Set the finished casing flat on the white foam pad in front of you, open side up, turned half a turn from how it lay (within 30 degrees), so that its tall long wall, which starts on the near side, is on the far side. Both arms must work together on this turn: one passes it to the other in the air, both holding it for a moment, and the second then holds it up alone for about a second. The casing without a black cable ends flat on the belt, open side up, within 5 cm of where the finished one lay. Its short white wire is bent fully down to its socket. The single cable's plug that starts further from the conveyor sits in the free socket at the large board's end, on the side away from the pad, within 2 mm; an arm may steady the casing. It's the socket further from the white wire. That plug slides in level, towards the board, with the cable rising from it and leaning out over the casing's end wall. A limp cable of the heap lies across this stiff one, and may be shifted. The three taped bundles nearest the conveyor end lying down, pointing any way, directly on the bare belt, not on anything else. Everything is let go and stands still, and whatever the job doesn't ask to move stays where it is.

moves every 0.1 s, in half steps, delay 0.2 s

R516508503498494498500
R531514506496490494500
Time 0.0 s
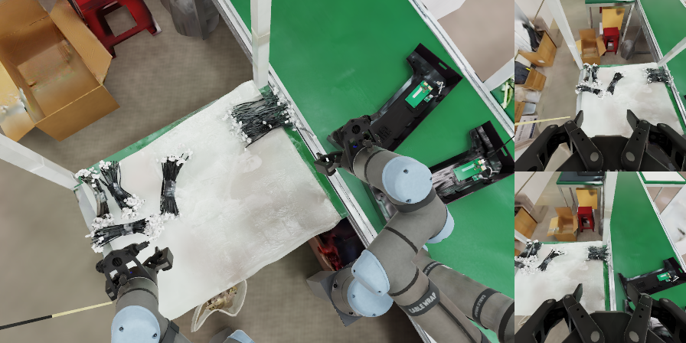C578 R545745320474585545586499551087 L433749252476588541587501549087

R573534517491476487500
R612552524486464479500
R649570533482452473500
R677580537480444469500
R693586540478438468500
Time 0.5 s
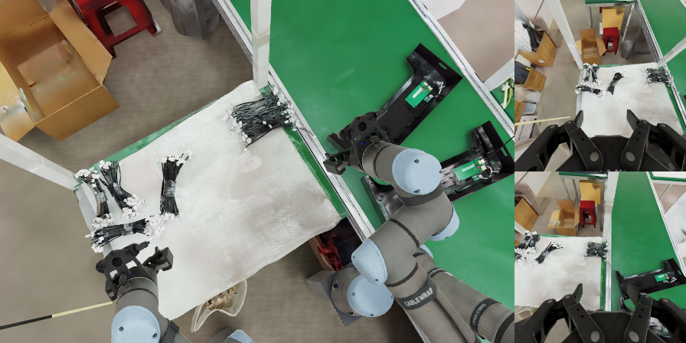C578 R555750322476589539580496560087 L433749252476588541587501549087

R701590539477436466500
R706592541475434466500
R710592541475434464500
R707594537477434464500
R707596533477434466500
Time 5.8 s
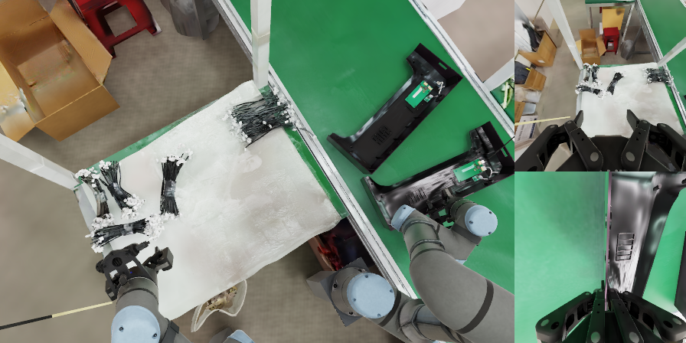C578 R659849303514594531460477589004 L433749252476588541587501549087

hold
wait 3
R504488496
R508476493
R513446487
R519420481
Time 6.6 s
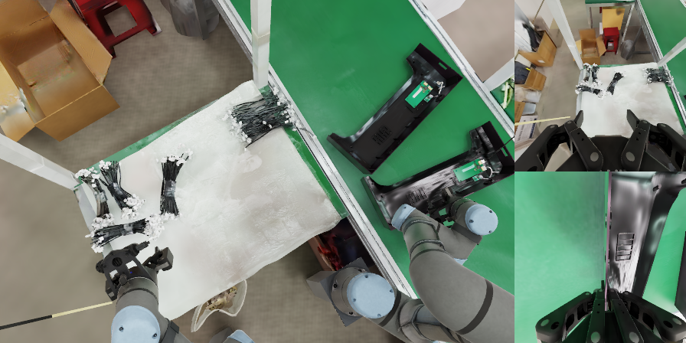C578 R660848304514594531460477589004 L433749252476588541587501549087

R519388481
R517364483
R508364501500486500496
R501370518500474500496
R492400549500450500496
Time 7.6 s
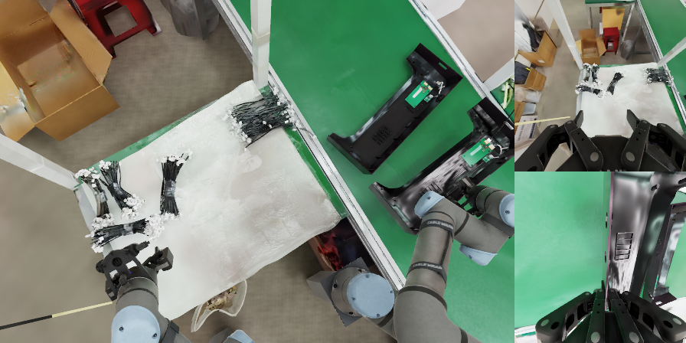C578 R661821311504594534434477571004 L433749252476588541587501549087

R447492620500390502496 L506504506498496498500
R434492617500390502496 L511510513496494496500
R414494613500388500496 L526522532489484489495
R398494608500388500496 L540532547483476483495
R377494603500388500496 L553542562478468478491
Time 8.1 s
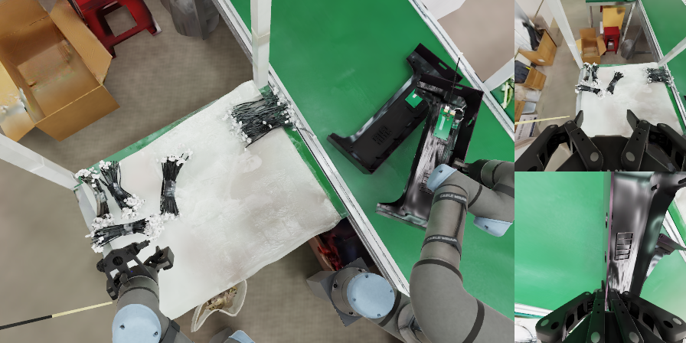C578 R654819329485594531406477524004 L434749253476589540586500551087

R361494599500388500496 L562550574474464474491
R342494592500388502496 L568554579472460472491
R328494587500388502496 L572558583470458472492
R315494580500390502496 L574558585470458472492
R309494574500392500496 L574558585470458472492
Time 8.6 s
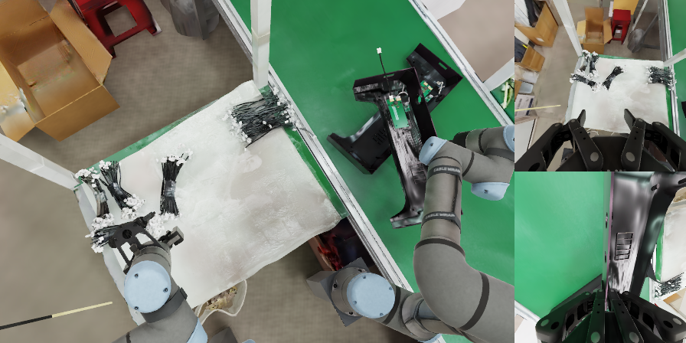C578 R634817345471594517408478468004 L442756263483595525576497565078

R306494561500398500496 L574558585470458472492
R303494547500402500496 L574558585470458472492
R303494525500410500496 L574560585470456470491
R304494507500418500496 L576560585470456470492
R304494482498428500496 L577560587470456470491
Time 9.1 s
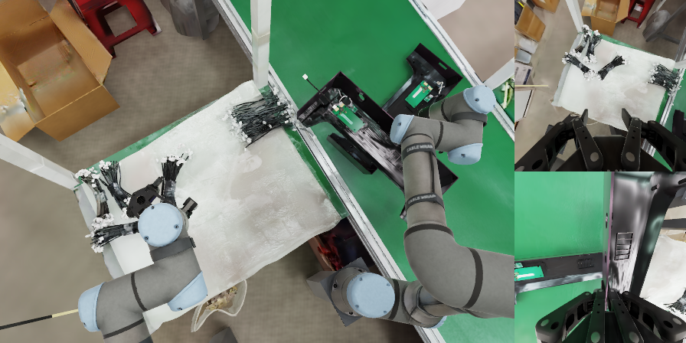C578 R605816355466594500438478425004 L453765275494600507559498581068

R305494464498436500496 L577558587470456470492
R305492440500446500496 L577558587470458470491
R305494418500454500496 L577558587470458470492
R306494396500464500496 L577558587470458470491
R305494380500472500496 L577558587470456470492
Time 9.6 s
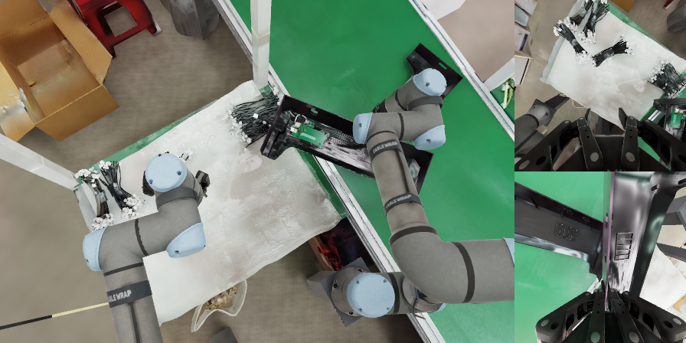C578 R576815351468594489467478408004 L464774288510599492539504592059

R306494368500476500496 L577558587470456470492
R305494360498480500496 L577558587470456470492
R307494356498482500496 L570554581472460472493
R307494354498482500496 L566550575472464474493
R309494352500482500496 L553540560478470480495
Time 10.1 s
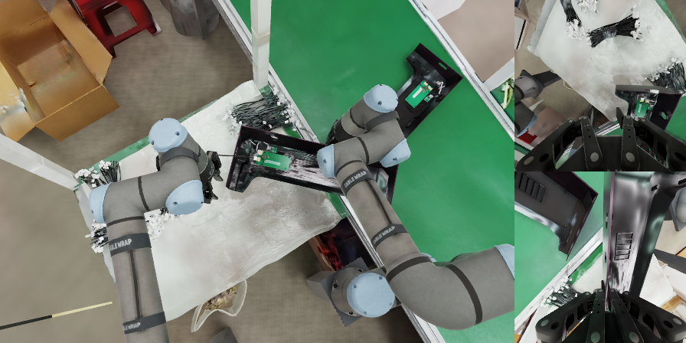C578 R546814333470594484480478405004 L475782301528594481519514597049

R309494352500482500496 L539530545483478483500
R321494361500484500496 L526520530489486489500
R334496370500486500496 L515512517493492492500
R368498395500488500496 L509506509496496496500
R398498419498490500496 L504504506
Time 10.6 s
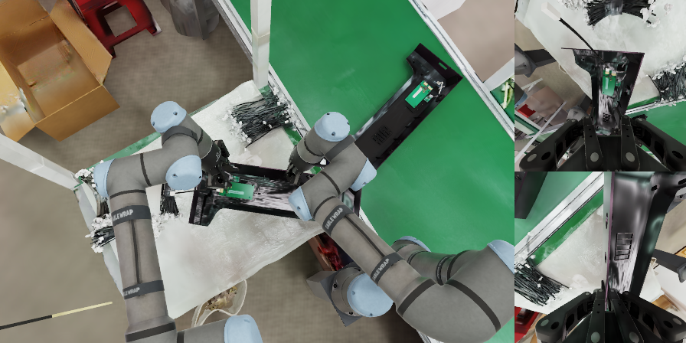C578 R517812312471594482489478403004 L482787309539589477509522597044

R436500447498494500496 L504502504
R463500467 L502500502
R481502481
R491502491
R498502494
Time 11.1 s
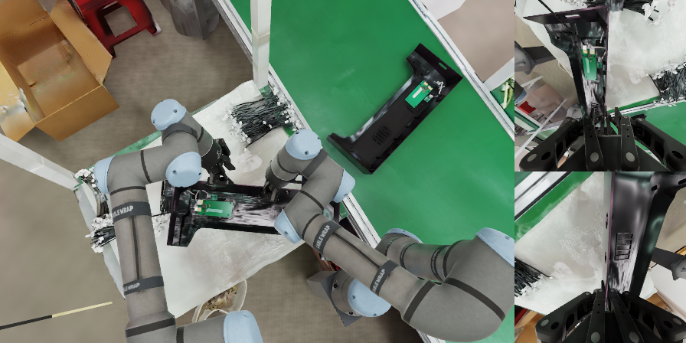C578 R505812303472594480492478403004 L482788309540588476508523597044

R500502496
hold
hold
hold
hold
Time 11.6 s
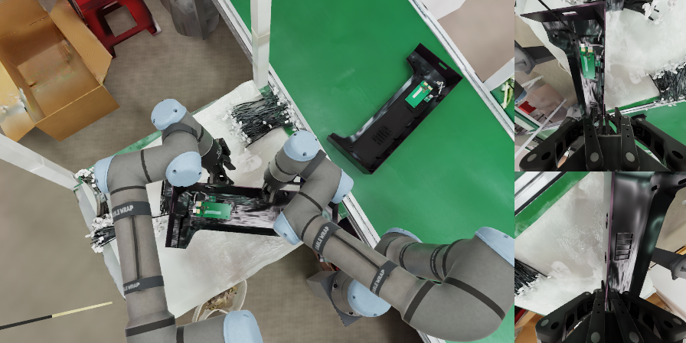C578 R504812302472594480492477403004 L482788309540588476508523597044

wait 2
L504510498
L510520495502500500500
L523546488504500500500
L537568481506500500500
L548590474508500497494
L556606470510500497494
L556606470508500497486
L552600472506500498486
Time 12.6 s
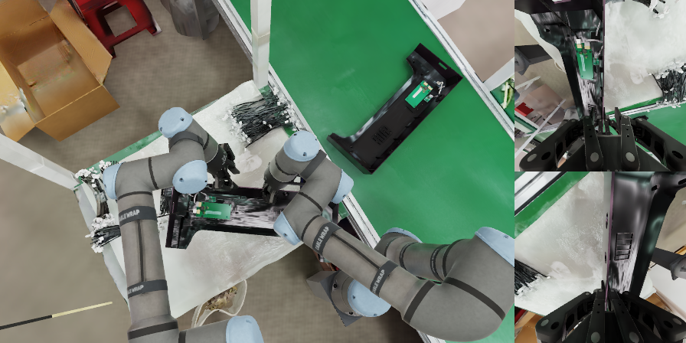C578 R504812302472594480492477403004 L487797307541589478508520598044

L543580479504500498487
L533562484502500500488
L521540488502500500494
L514522493
L508512495
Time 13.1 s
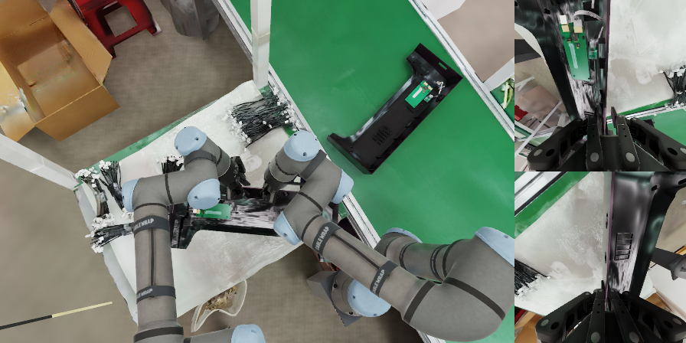C578 R504812302472594480492477403004 L493810304541589480508518598027

L504504498
L502500500500500500473
L500498500500500500473
L500496500500500500473
hold
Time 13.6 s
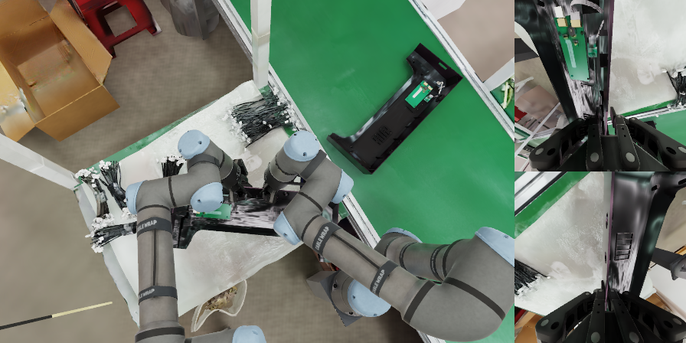C578 R504812302472594480492477403004 L494811303541589480508518598026

L500498500500500500486
L500498500500500500495
L500498500500500500495
R500500500502500500531 L500498500500500500495
R500500500502500500531
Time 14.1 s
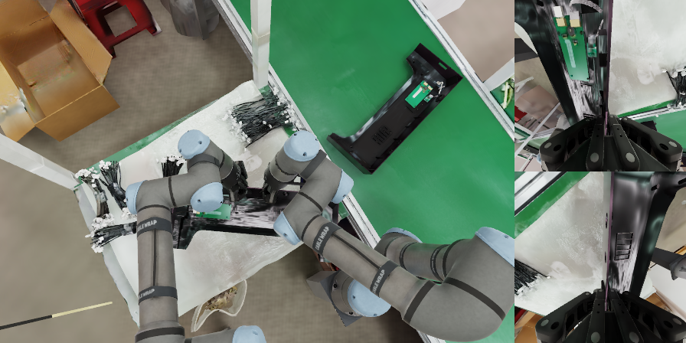C578 R504812302472594480492477403004 L494811303541589480508518598004

R504490504502500500531
R506480506500500500531
R517448511500500500526
R525420516500500500511
R542400523
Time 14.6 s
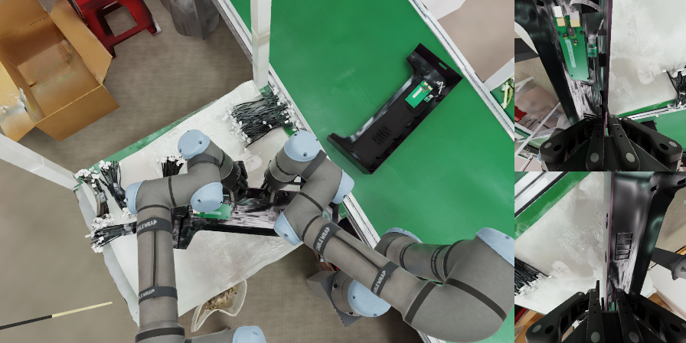C578 R505810302472594481492478403035 L494811303541589480508518598004

R556388528
R587398536
R613408540
R650432547 L496502500500496500495
R678450551 L492506497498492498495
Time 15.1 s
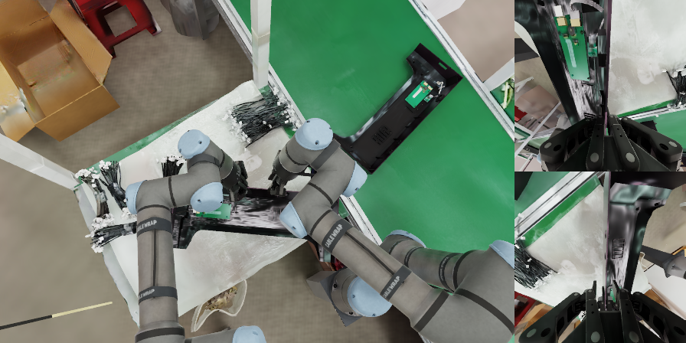C578 R513796307472594481492478403035 L494811303541589480508518598004

R699468555500498500500 L481512491496480498495
R711480559500496500500 L473520486494468498495
R715496564504490498500 L464524481492458497495
R716506568508486497500 L458528479492452497495
R714522574512478497500 L456530477492448497495
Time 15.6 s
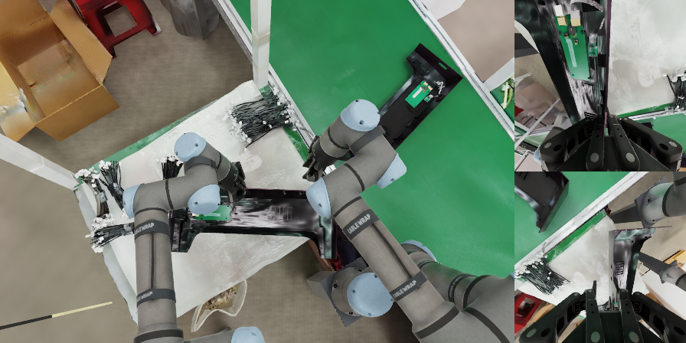C578 R541789315472594481493478403035 L492812302544588483500519598004

R711534581516472497500 L454530475490446497495
R707550587522464496500 L454532475490446497495
R701562593526458496500 L454532475490444497495
R698572600530452494500 L458542477492450497495
R696578604534448493500 L462552479492454497495
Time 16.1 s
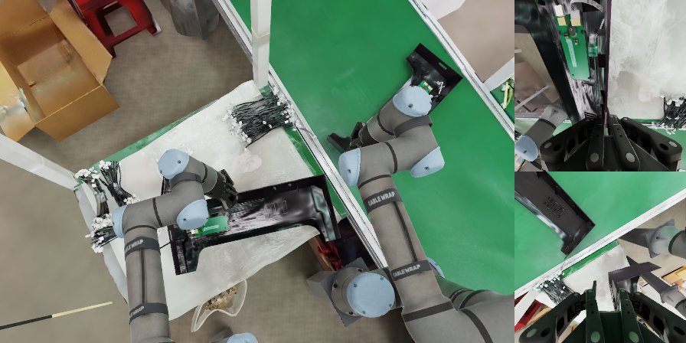C578 R572794328476596486507487401035 L485817299548587491474524593004

R694582606534444493505 L471572484494466498495
R695586608536442493505 L477588488496474498495
R695588608536442493507 L485600491496484498495
R695588608536442493507 L492608495498490498495
R695588608536442493506 L496600496
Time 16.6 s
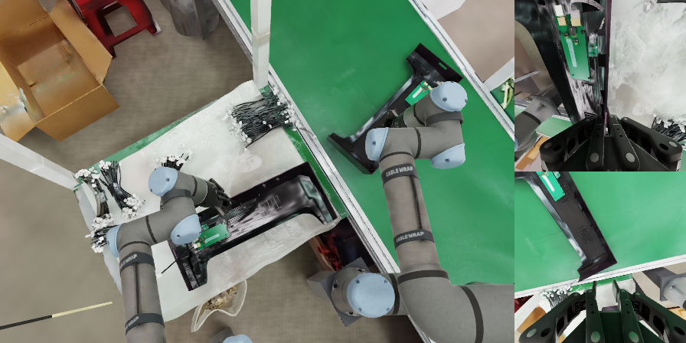C578 R601805344481598497534504406036 L480826297550586499456527586004

R692588606536442493500 L498590496
R680582599534446493500 L500572496
R665578592532450494500 L500558496
R632562572526460494500 L500542498
R600548555520470497500 L500530498
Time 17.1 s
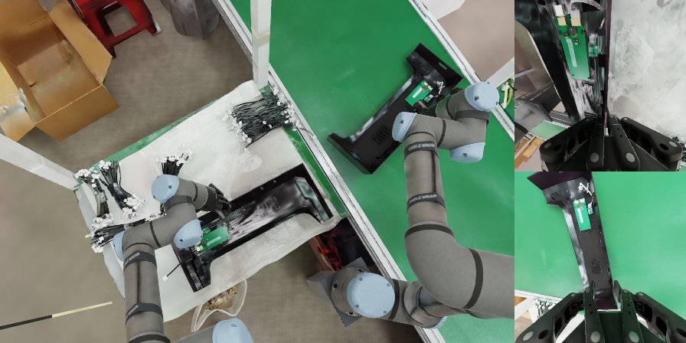C578 R629818360483598510560518422042 L480839296551586499454527585004

R565532535512480497500 L500520498
R540520521506488500500 L502514498
R521512510502494500500 L500510498498500500530
R510508505 L500506498498500500530
R504506502 L500506498498500500530
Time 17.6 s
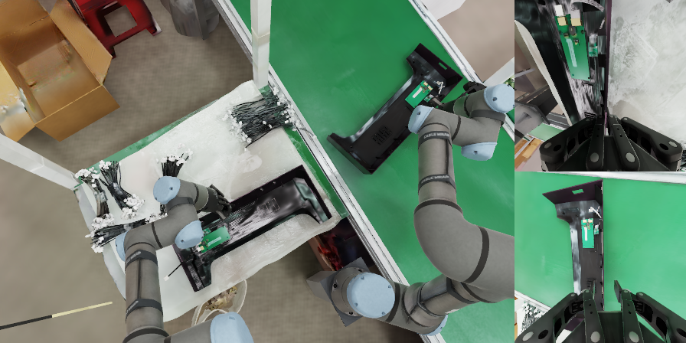C578 R641823367483597516570523432042 L480842296551586500454527585004

R502504500 L500504498498500500530
L500504498498500500520
L500504498500500500505
hold
hold
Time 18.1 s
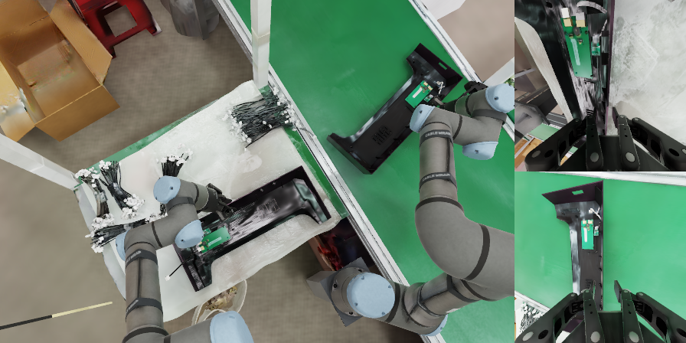C578 R642824367483597516570523432042 L480843296551586499454528584034

hold
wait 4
R498510502 L494486500
R496518502 L488476501
R491548509 L470446502
R485574513 L456420507
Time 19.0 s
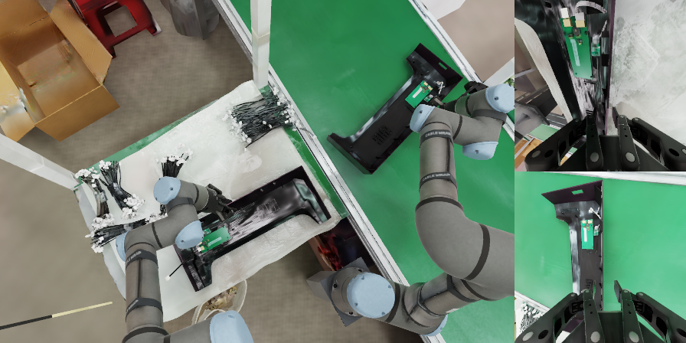C578 R642824367483597516570523432042 L480843296551586499454528585034

R481598517500498500495 L458414533501506508500
R477614520500498500495 L466416559501510516500
R477612518500498500487 L496440607504516528494
R479606516500498500487 L523464647507522540494
R485584513500500500486 L548490681508526548490
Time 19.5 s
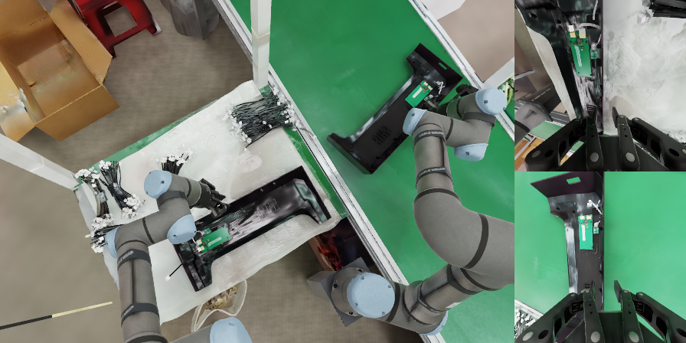C578 R639837369483597516570523433041 L474831301548588498456526586034

R489564509500500500489 L565506706510530553490
R492542507500500500492 L575514721510532557490
R494526504 L581518727510534559492
R496516502 L580528717510530555492
R498508500 L577536705510528549493
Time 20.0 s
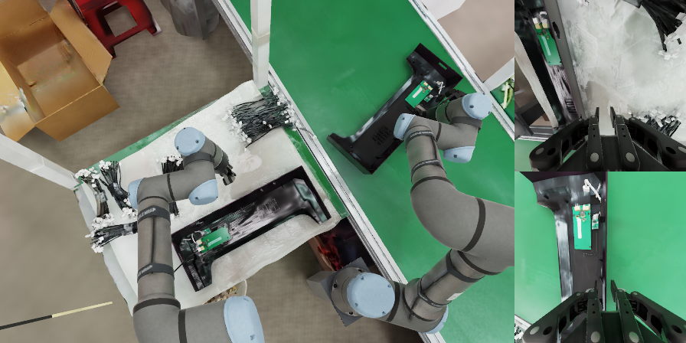C578 R637847371483597516570523433026 L482831329523597497464511593024

R500504500 L569554673507520538500
L561570644504514526500
R502496500500500500473 L548568605503508516500
R502492498500500500473 L536562574501504508500
R502492498500500500473 L523544544
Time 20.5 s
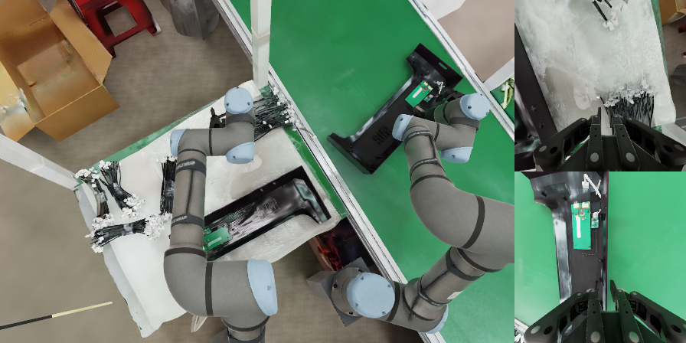C578 R637848371483597516570523433026 L492838357502600500474501597018

R502492498 L514528525
R502492500502500500480 L509516513
R502494500502500500494 L504508506
R502494502 L502504502
R500496502
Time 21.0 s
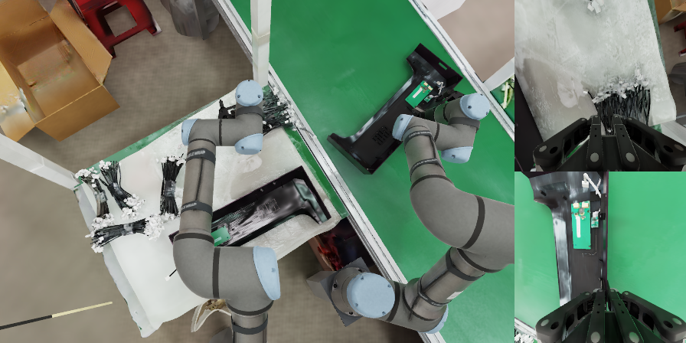C578 R637848371483597516570523433004 L495843362500600500475500597018

hold
hold
hold
hold
hold
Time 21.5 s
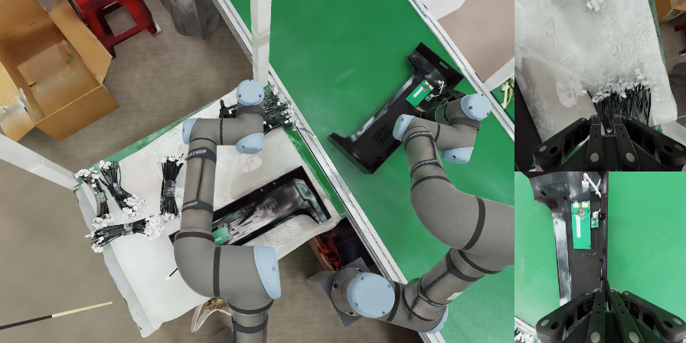C578 R637847371483597517570524433004 L495844363500600500475500597018

L500496500
L500494502
L500496502
hold
hold
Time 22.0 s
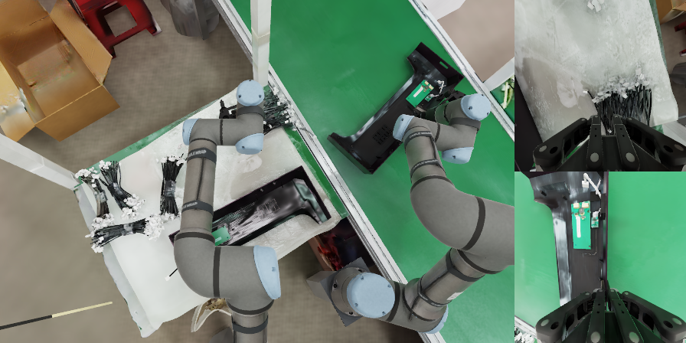C578 R637847371483597517570524433004 L495843362500600499475501597018

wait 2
R500488498 L500508500
R500476498 L502514500
R503450492 L502532498
R509422487500502500496 L504550496
R528422450502510500496 L504564494
R548430412504516502496 L506570494
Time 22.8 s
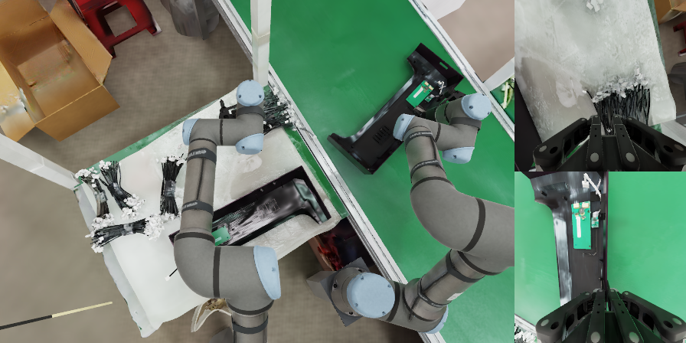C578 R637844370483597516570523433004 L495844363500600500475500597018

R568448369506524504496 L506562496
R580466336506528506496 L504552496
R591478317506532506496 L504536496
R594486307506534504496 L502526496
R596494300504534504496 L502518496
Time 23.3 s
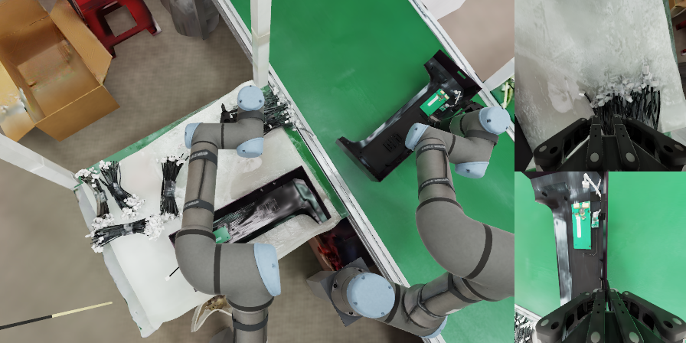C578 R646836353483597519562526426004 L495852362500600500475500597018

R597500298504536502496 L502514496
R592508309504534502496 L502510496500502500482
R587514319502532500496 L502508496500502500482
R571522348502526500496 L502506496500502500482
R559528375502522500496 L502504498
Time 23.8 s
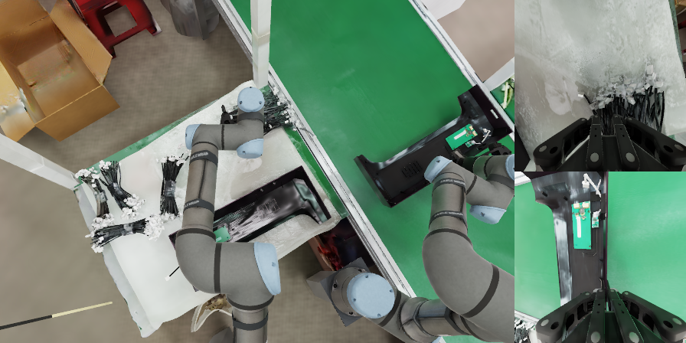C578 R660836324486596524548528417004 L495854362500600500475500597018

R540536413502514500496 L502494500500500500494
R526544444502510500496 L500488500
R516546469 L500470500
R509546483 L500454502
R503538492 L496440504500494500497
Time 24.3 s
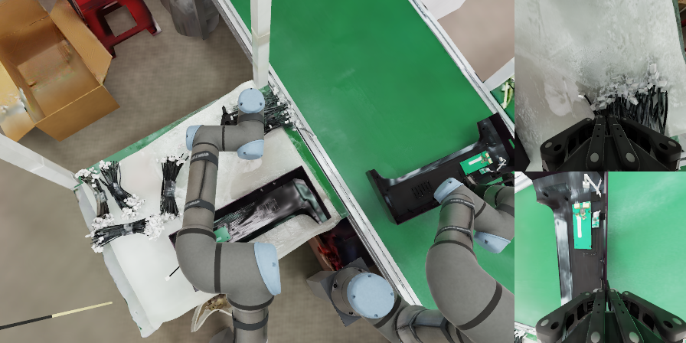C578 R667842309488596526540528413004 L495855361500600500475500597003

R502530496 L493432509500490500497
R502518498 L485438513500480500497
R502510500 L477444516502470500497
R502504500500500500522 L467458520502460500497
R502502500500500500522 L464470523502452500497
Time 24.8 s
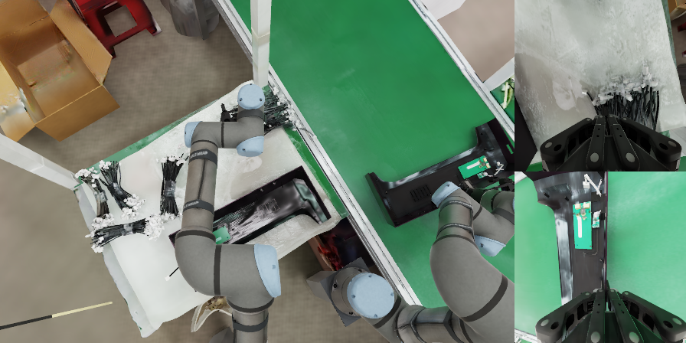C578 R668846308488596526540528413004 L495847362500600499471501596003

R500500500500500500522 L464488523502452500497
R502500500500500500522 L464504523500454500497
R502500500500500500518 L469522518500460500497
L473532514500466500497
L479528512500474500497
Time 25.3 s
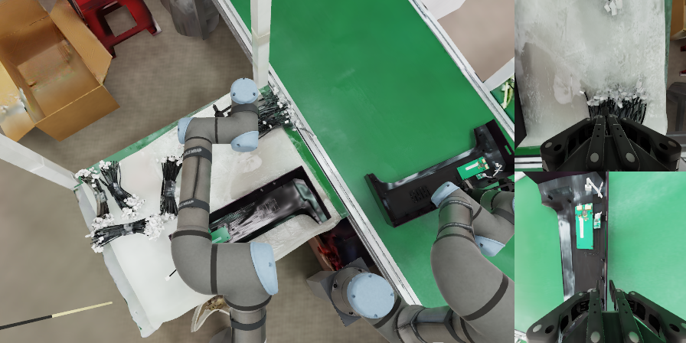C578 R668847308488596526539528413026 L490845365500600500449500586003

L485524509500480500497
L488514507500488500497
L492508505500492500497
L494502504
L496498504
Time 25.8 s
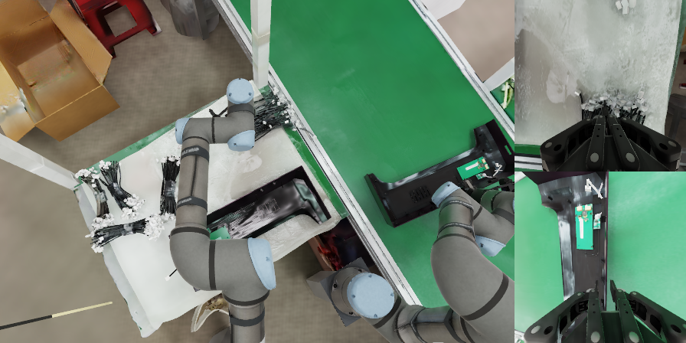C578 R668847308488596526540529413026 L488850366500600499440501580003

L496498504
L496496504
L496496502
hold
hold
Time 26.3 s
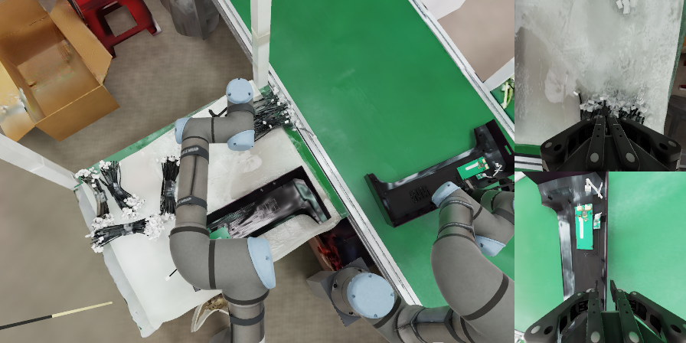C578 R668847308488596526539528413026 L487850367500600500439500580003

hold
hold
hold
R500488496 L502500500500500500515
R502476494 L502498500500500500515
R511448489498502498500 L502500500500500500515
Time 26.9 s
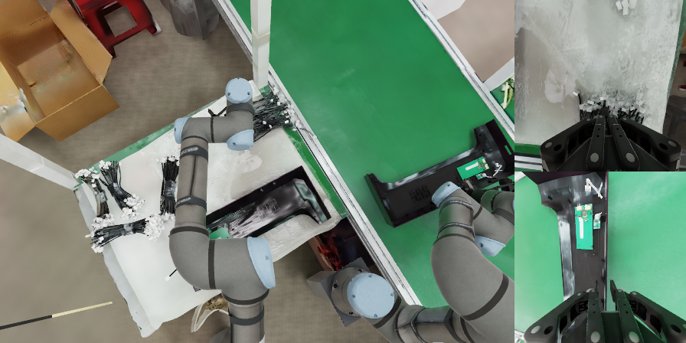C578 R668847308488596526539528413026 L487850367500600500439501579003

R521422488498506498500 L502500500500500500515
R559424514492524499494 L502488500502500500505
R593434537484544499494 L502478500
R634458572476566500486 L502464496500512502500
R664478596470582498486 L502452494498522502500
